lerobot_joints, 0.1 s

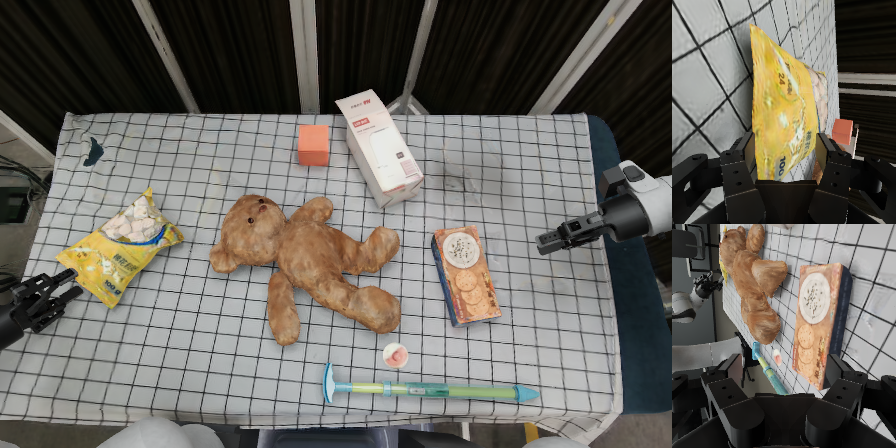R joints 83 -74 -103 -110 -21 91 -64, 433 -366 150, -28 82 -50, 15 -48 -87, 75. L joints 47 26 23 -139 -76 104 30, 303 539 57, 75 -47 -46, 39 -24 89, 54. Camera 163 5 841, 37 2 -93, 8 -100 1
{"right_j1.pos": 83.2, "right_j2.pos": -74.4, "right_j3.pos": -103.4, "right_j4.pos": -110.1, "right_j5.pos": -20.5, "right_j6.pos": 91.2, "right_j7.pos": -64.2, "right_grip.pos": 88, "left_j1.pos": 47.5, "left_j2.pos": 25.8, "left_j3.pos": 22.7, "left_j4.pos": -139.5, "left_j5.pos": -75.8, "left_j6.pos": 104.3, "left_j7.pos": 29.9, "left_grip.pos": 63}

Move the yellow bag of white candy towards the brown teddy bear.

{"right_j1.pos": 83.2, "right_j2.pos": -74.4, "right_j3.pos": -103.4, "right_j4.pos": -110.1, "right_j5.pos": -20.5, "right_j6.pos": 91.2, "right_j7.pos": -64.2, "right_grip.pos": 88, "left_j1.pos": 49.8, "left_j2.pos": 23.6, "left_j3.pos": 26.0, "left_j4.pos": -138.4, "left_j5.pos": -69.6, "left_j6.pos": 100.9, "left_j7.pos": 27.8, "left_grip.pos": 64}
